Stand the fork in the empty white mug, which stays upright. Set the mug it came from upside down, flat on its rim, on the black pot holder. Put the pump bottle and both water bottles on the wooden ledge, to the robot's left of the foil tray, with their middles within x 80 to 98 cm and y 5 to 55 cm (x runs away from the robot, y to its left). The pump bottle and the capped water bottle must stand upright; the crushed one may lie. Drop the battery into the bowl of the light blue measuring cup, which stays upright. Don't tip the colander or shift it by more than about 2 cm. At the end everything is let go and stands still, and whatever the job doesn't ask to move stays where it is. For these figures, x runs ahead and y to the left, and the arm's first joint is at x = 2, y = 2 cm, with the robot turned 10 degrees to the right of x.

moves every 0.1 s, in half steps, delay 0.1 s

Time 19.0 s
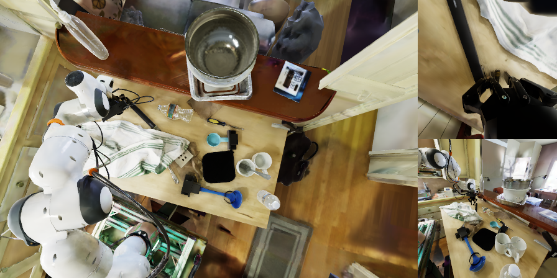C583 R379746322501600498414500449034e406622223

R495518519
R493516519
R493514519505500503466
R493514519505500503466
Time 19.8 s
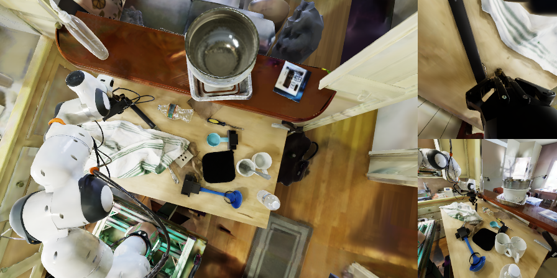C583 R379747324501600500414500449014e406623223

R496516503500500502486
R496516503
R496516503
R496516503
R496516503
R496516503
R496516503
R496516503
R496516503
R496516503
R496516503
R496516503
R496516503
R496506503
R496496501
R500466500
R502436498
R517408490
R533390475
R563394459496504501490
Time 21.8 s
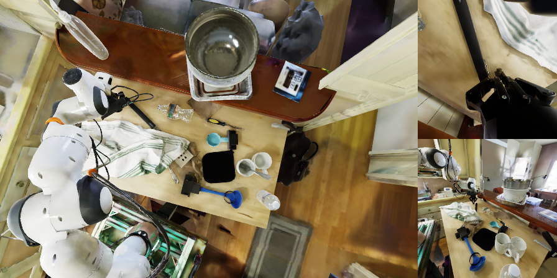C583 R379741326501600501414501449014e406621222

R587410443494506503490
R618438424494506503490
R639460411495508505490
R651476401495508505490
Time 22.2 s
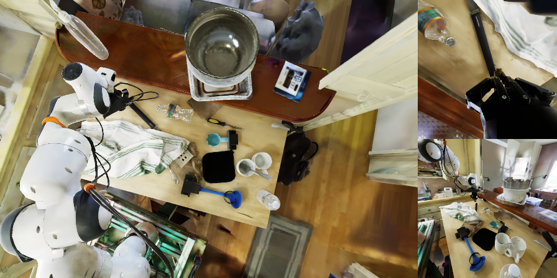C583 R392730323503600502412503453014e411614216

R655482401497508507490
R654484403499510506490
R650484404501510508490
R648484406501510508490
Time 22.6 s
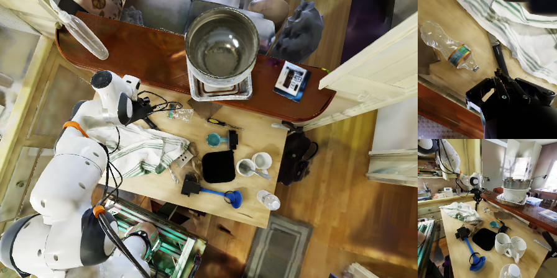C583 R421729312503600499409502459014e419607208

R646484408501510508490
R645484410503510506490
R643484415503508506490
R640486417503508508490
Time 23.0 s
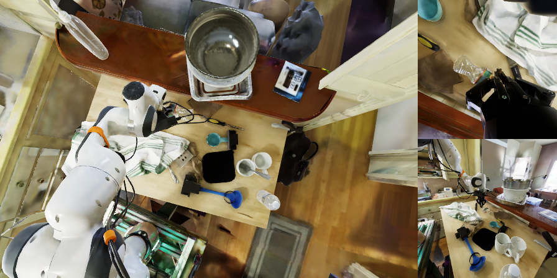C583 R443729303503600498407502465014e425603203

R636488420503510508490
R633492424505510507490
R627496429505510505490
R620502434505510505490
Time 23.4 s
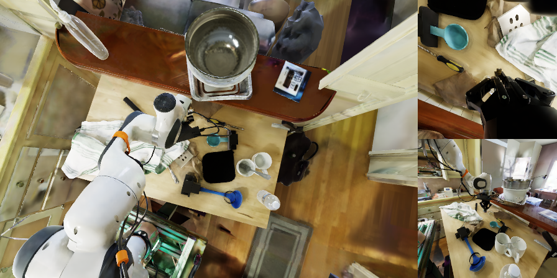C583 R470729292502600498404502471014e432602199

R614506437505510505490
R609514444505508507490
R610520450505508507490
R599524457505508505490
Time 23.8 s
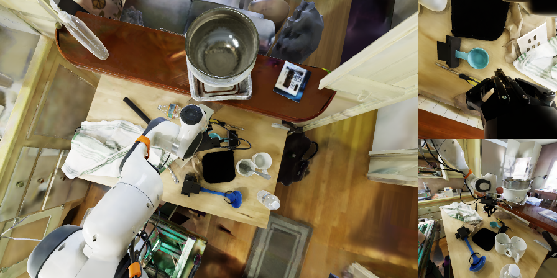C583 R487730284502600498403502477014e436602198

R590524469505508505490
R564518483505506505490
R544512494505502505490
R523504503505500505490
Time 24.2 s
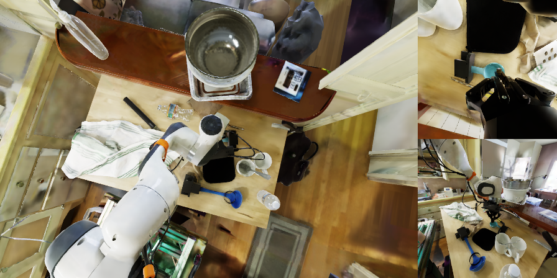C583 R502734277502600497402502482014e441604198

R507500507505500505490
R501498508505498505490
R497496507505498505490
R497496507505498505490
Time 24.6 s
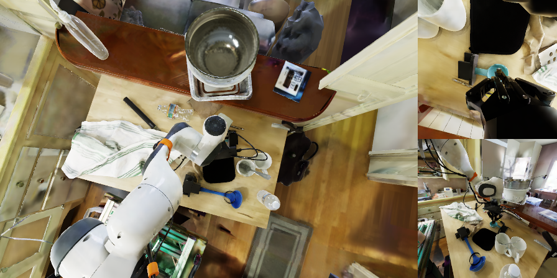C583 R503734277502600497402502482014e442605199

R497498505505498505490
R498498502505498505490
hold
hold
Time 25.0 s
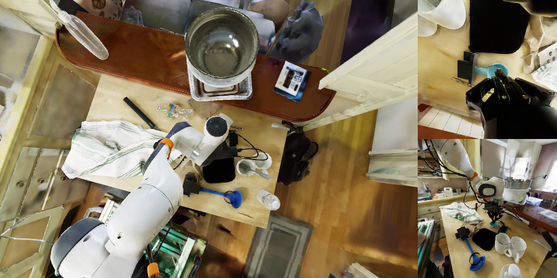C583 R503734278500600499402500481014e443605198

hold
R496498503
R496498503
hold
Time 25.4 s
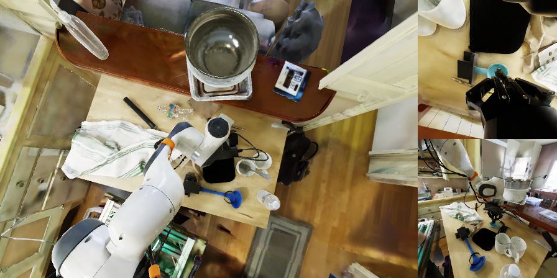C583 R503734278499600500402499481014e443605198

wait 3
R500502498
R500506498
R500516498
R500526498
R499538496
R497548496
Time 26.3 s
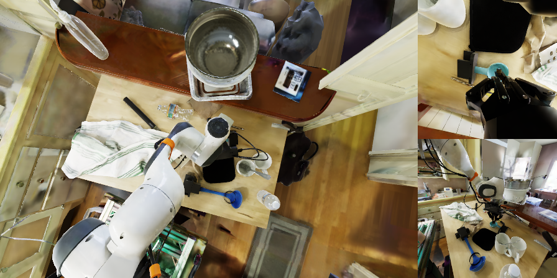C583 R503735278500600500402500481014e443605199

R497546496
R497538496
R497526496
R497514496
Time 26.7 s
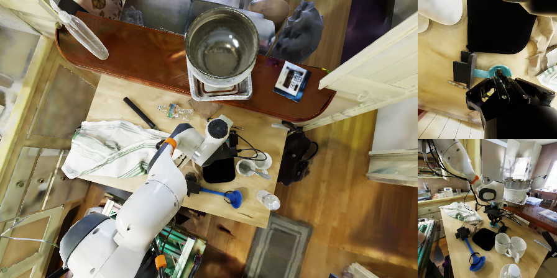C583 R503741278500600500402500481014e445608201

R497506496500500500514
R497502496500500500513
R497490496500500500513
R495476497500500500506
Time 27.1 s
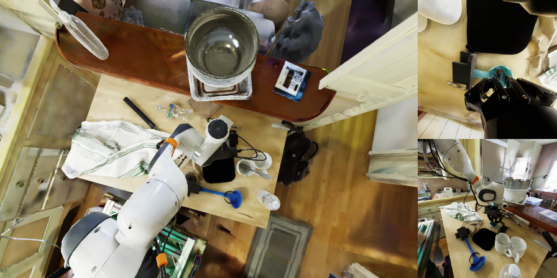C583 R503741278500600500402500481027e445607201

R497436494
R499400490500502500500
R505374467504510499500
R514362441506518497500
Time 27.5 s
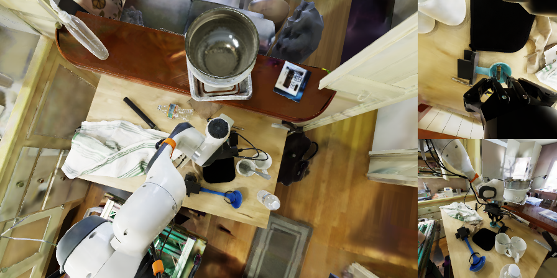C583 R505732279501600502402501482027e443604196

R526372401512532496529
R533386366517544493529
R538402341521552493527
R540408331527556492517
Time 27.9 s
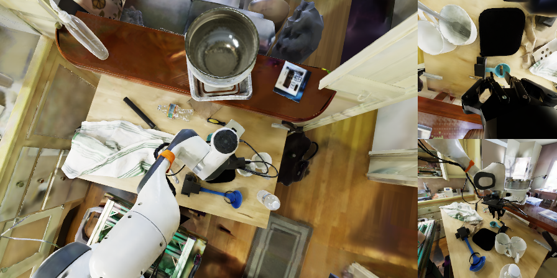C583 R514714267506599510400506499047e437596183

R540412331529558490509
R538414333531560489500
R542420340531560489500
R547426348533560489500
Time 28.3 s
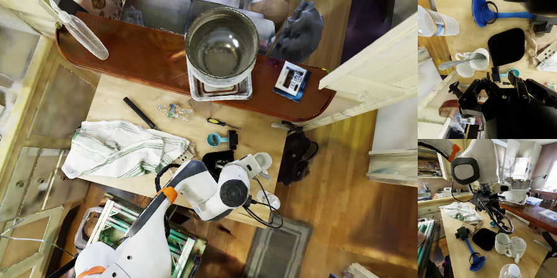C583 R526700244517596522405510529056e429590166

R560436356533560489500
R573444364533558491500
R589456372533558491500
R602464378533558491500
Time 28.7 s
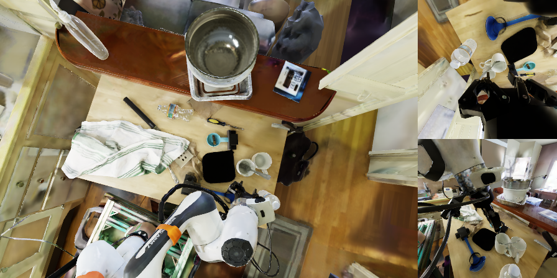C583 R537690225529591530416509554056e423588156

R602474392529554492500
R597482405525548492500
R577492432519534493500
R562498455512524496500
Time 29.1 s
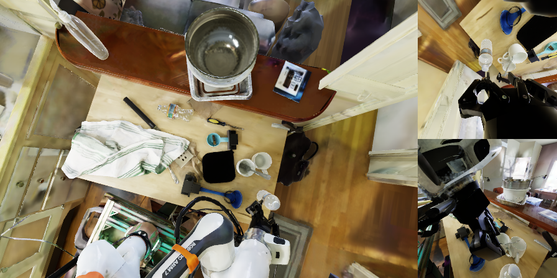C583 R552685208543584534435502576056e423588153

R540504480506514497500
R524506497502506500500
R513506506
R509506507
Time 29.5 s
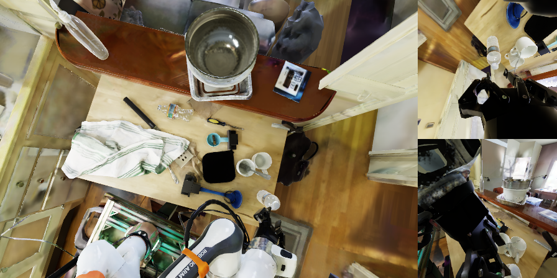C583 R558684203547582534442500581056e425588154

R507506507
R505506505
R505506505
R505506503
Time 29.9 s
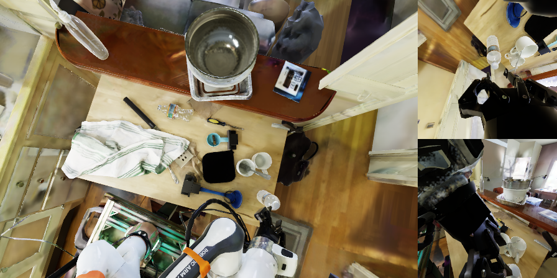C583 R558684203546582534442500581056e426588154

R502502502
hold
hold
hold
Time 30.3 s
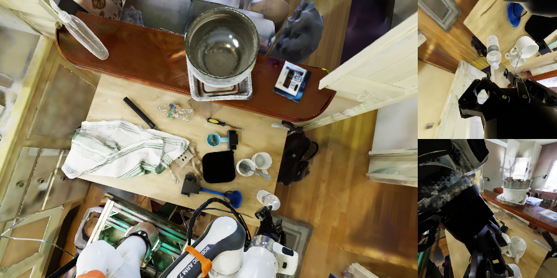C583 R559685204546582533442500581056e427588155

hold
R500504500
R502510502
R511524506
R520538511
R529554518
R537564521
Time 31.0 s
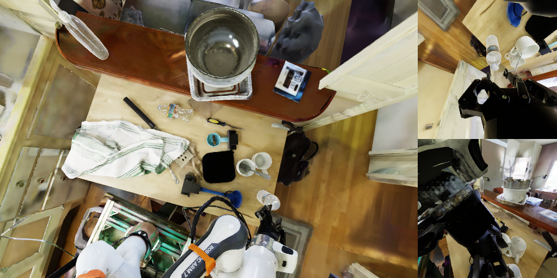C583 R560687205546582535441499581056e429589157

R539566521
R541562518
R536548513
R529534508
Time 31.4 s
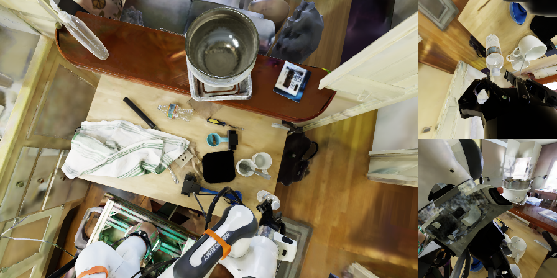C583 R564697208546582534441499581056e436591165

R521518505
R512506502
R507500503
hold
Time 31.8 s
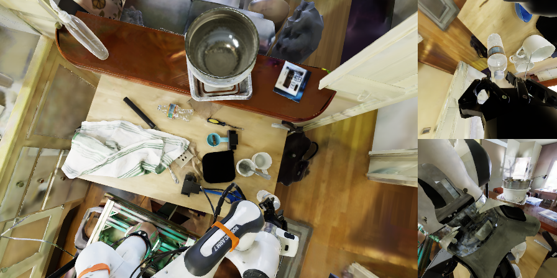C583 R566700208546582533441500581056e439592169

R500500502500500500460
R500500500500500500460
R500500500500500500460
R500500500500500500460
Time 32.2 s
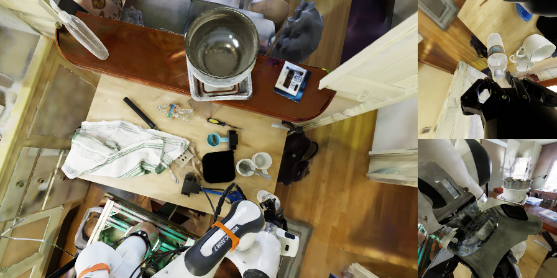C583 R567700208546582534441500581039e439592169

R500500500500500500466
R500502500500500500472
R500502500500502500472
R500500498500502500472
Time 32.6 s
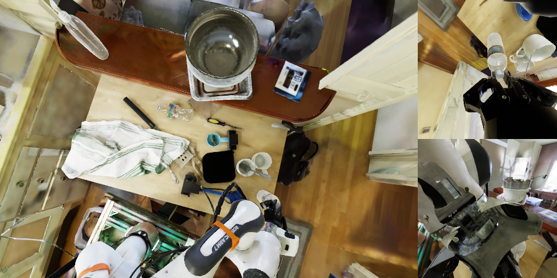C583 R567699209546582534441500581028e439592169

hold
hold
hold
hold
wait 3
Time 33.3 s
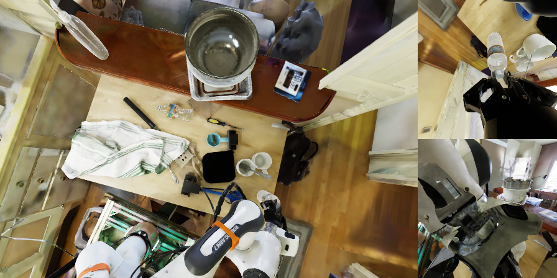C583 R567699209546582533442500581028e439592169

hold
R496476501500494500490
R492450501500490500490
R477398507500484500490
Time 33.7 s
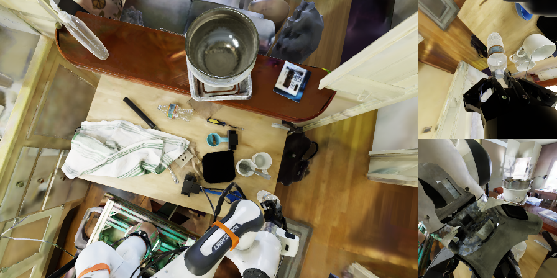C583 R567699209546582533442501581028e439592168

R460352514502480502490
R435328526506478501490
R416326532508478503490
R391352546507478503490
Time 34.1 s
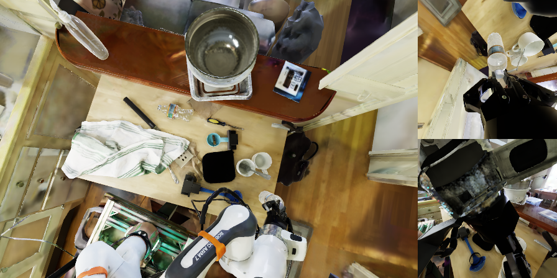C583 R564680212544582536435503576028e430589159

R373384559505476503490
R353422576503476504490
R343448587501478504490
R336464592501478504490
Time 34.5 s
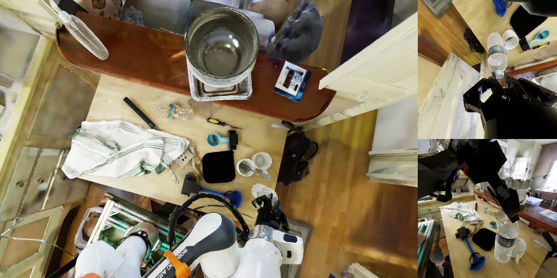C583 R550666223541581541428501569028e419588150

R334470595499478504490
R336470592498478502490
R338468592498478502490
R338466592500478502490
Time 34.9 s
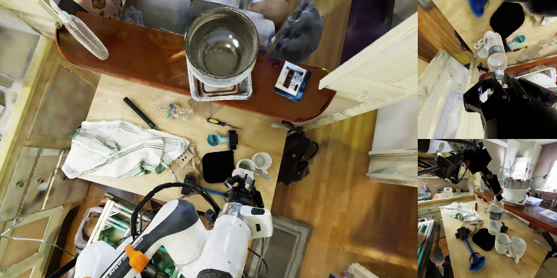C583 R528662240536582545421501561028e410588145

R339466592500478502490
R341466592500480502490
R343468591498480502490
R345468591498480502490
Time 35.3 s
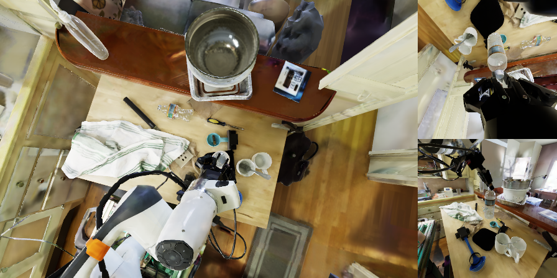C583 R505658257530581550415500552028e404589142

R350468592498480500490
R352466592498480500490
R356464594498480500490
R358458597498480502490
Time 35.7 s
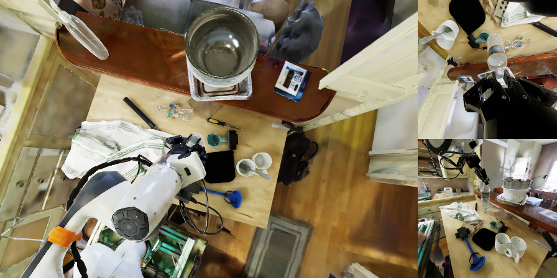C583 R482656273525581553410500543028e402590142

R361456601496480503490
R364458609496480503490
R367460614496480501490
R372464622496480501490
